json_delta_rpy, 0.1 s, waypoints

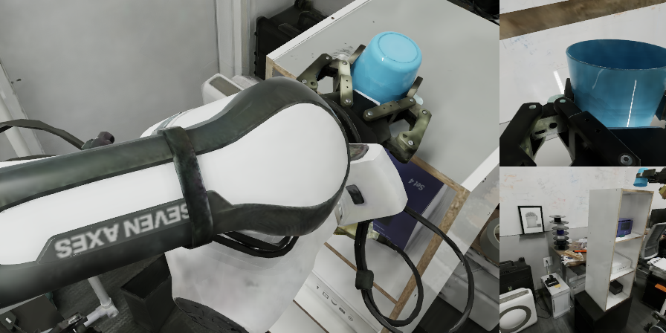R 611 -135 365, 97 26 0, -25 95 18, 69. Camera 197 -353 745, 43 46 -78, 73 -68 0

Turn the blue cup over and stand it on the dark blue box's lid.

{"arm": {"position": {"x": -63.4, "y": -11.1, "z": 4.8}, "rotation": {"roll": 17.1, "pitch": 4.4, "yaw": 0.4}, "grip": 0.32}}
